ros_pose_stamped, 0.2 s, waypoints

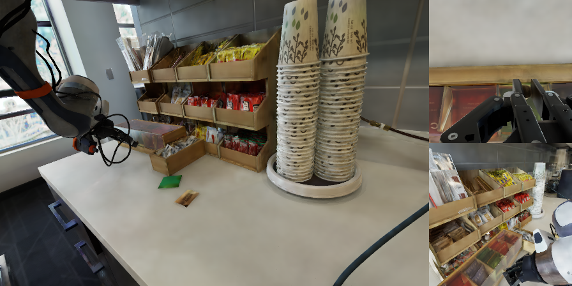R 550 281 49, 68 3 -73, -4 100 0, 17. Camera 208 -504 329, 66 65 -38, 66 -75 -12
pose: {position: {x: 0.5503, y: 0.2809, z: 0.0488}, orientation: {x: -0.017, y: 0.930, z: 0.009, w: 0.367}}
gripper: {position: 0.0171}

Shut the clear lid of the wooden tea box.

pose: {position: {x: 0.5577, y: 0.2856, z: 0.0436}, orientation: {x: -0.019, y: 0.929, z: 0.010, w: 0.370}}
gripper: {position: 0.0004}
